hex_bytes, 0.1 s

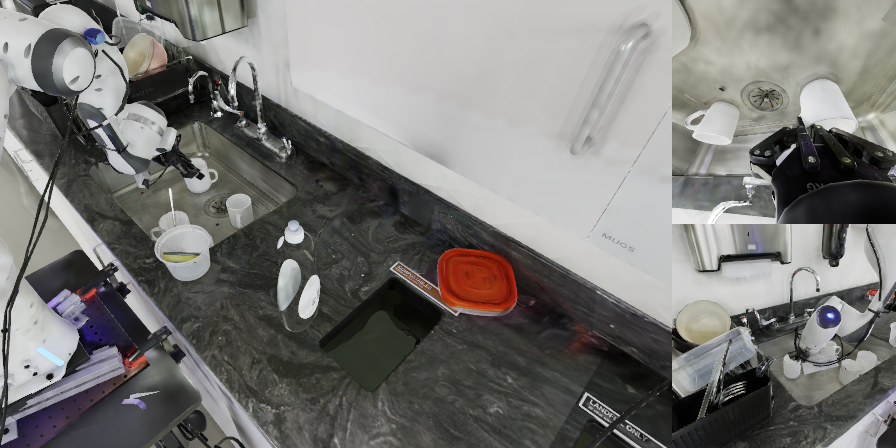R -421 847 1055, 49 82 29, -50 -1 87, 8. Camera 924, 1 71 70, 100 -1 0

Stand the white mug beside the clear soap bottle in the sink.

800800800800800800FFF
